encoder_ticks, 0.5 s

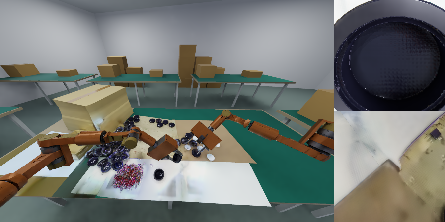R joints 8 44 34 -78 109 78 -99, 736 -169 126, -26 64 -72, 71 63 30, 79. L joints -25 65 -6 -93 -84 41 -80, 679 -58 118, -5 -74 -68, 0 -68 74, 62. Base. Camera 366 1 635, 84 -1 -54, -1 -100 0
2144,2551,2431,1156,3286,2935,922,79,1766,2791,1985,992,1087,2516,1141,62,0,0,2048

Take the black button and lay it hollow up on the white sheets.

2218,2593,2374,1180,3160,3012,869,79,1703,2846,2041,992,1121,2636,1030,56,0,0,2048
